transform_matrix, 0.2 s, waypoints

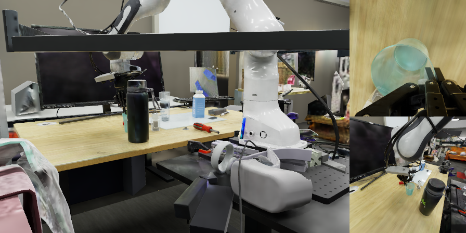R 533 231 82, -14 -2 -99, 98 17 -14, 4. Camera -585 776 286, 80 -58 -18, -59 -81 0
matrix: -0.171 0.976 -0.138 0.533 0.985 0.170 -0.025 0.231 -0.001 -0.140 -0.990 0.082; gripper: 0.004

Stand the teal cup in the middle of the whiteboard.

matrix: -0.173 0.976 -0.132 0.539 0.985 0.172 -0.024 0.232 -0.001 -0.134 -0.991 0.077; gripper: 0.000
